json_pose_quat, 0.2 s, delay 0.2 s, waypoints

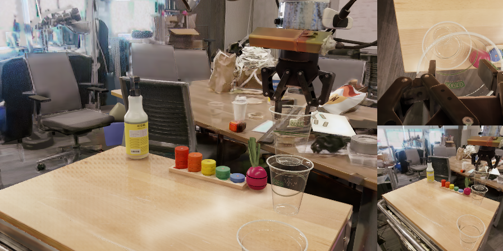R 711 -175 203, -1 0 -100, 0 100 0, 56. Camera 28 -418 384, 78 57 -27, 59 -81 0
{"arm": {"position": [0.711, -0.175, 0.203], "rotation": [0.005, 0.000, -1.000, -0.001], "gripper": 0.056}}

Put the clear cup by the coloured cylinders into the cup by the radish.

{"arm": {"position": [0.712, -0.177, 0.155], "rotation": [0.002, 0.001, -1.000, 0.001]}}
